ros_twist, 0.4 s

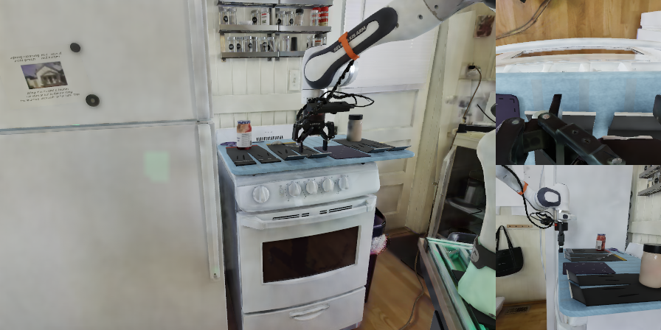R 276 462 87, 0 0 -100, -56 83 0, 88. Camera -641 331 311, 88 37 -28, 38 -92 -4

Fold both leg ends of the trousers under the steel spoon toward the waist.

twist: {linear: {x: 0.000, y: 0.000, z: -0.052}, angular: {x: 0.00, y: 0.00, z: 0.00}}
gripper: {position: 0.087}
